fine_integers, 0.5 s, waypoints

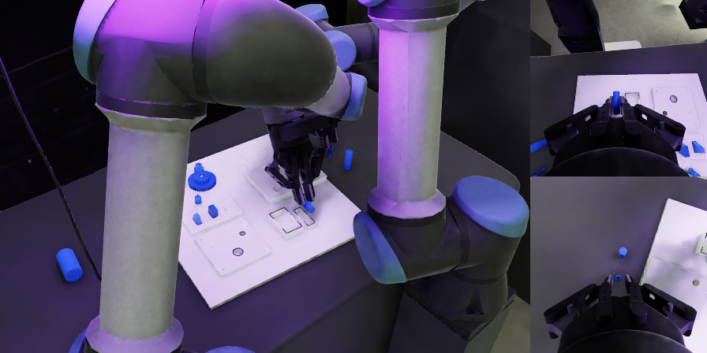R 444 -348 54, -25 -6 -97, -21 98 0, 25. L 319 -156 79, -47 6 -88, 13 99 0, 13. Camera -272 427 835, 59 -48 -65, -63 -77 0
44392,-34761,5374,3033,-28726,427,2524,31943,-15626,7904,-1792,-26388,-426,1297

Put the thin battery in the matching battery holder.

44381,-34757,5370,3037,-28723,430,2536,31963,-15567,6186,-1812,-26365,-511,0
